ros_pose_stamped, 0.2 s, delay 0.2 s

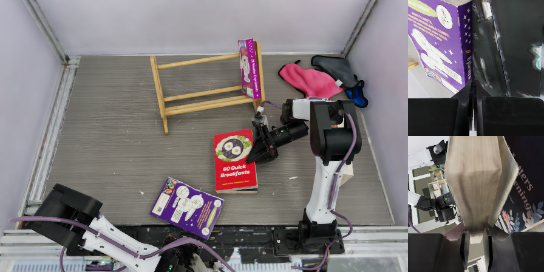R 232 -142 81, -26 92 -30, 0 -32 -95, 16. L 16 78 29, 58 -28 -77, -71 30 -64, 0. Camera -173 -11 966, 49 1 -87, -1 -100 -2
right_pose: {position: {x: 0.2325, y: -0.1423, z: 0.0812}, orientation: {x: -0.804, y: -0.076, z: 0.108, w: 0.580}}
right_gripper: {position: 0.0161}
left_pose: {position: {x: 0.0160, y: 0.0782, z: 0.0293}, orientation: {x: -0.514, y: 0.788, z: -0.291, w: 0.175}}
left_gripper: {position: 0.0000}

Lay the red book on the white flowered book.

right_pose: {position: {x: 0.2326, y: -0.1418, z: 0.0816}, orientation: {x: -0.802, y: -0.075, z: 0.107, w: 0.582}}
right_gripper: {position: 0.0000}
left_pose: {position: {x: 0.0169, y: 0.0810, z: 0.0300}, orientation: {x: -0.512, y: 0.789, z: -0.287, w: 0.181}}
